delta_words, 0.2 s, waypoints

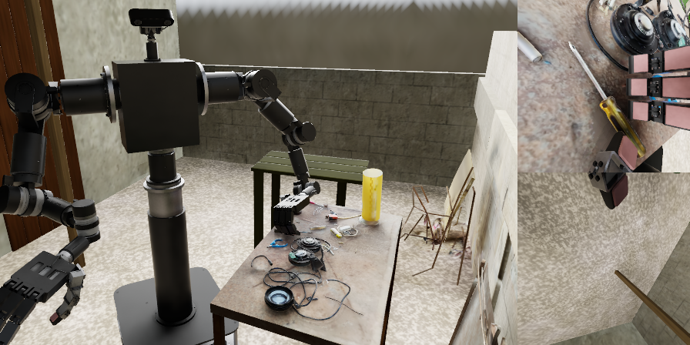R -608 761 865, 46 62 -64, -83 4 -56, 117, tips -37 84 167, 68 210 227, 66 239 203, 65 257 170. L 121 890 1645, -83 56 -2, -15 -18 97, 39, tips -19 -99 157, -29 -134 151, -37 -158 130, -36 -176 103. Base. Camera 906, 0 34 94, 100 0 0

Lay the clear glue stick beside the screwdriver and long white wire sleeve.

R right 0t500500500i500500500m500500500r500500500 L left 10 away 3 ccw 2 close 1t500500500i500500500m500500500r500500500 B500500500
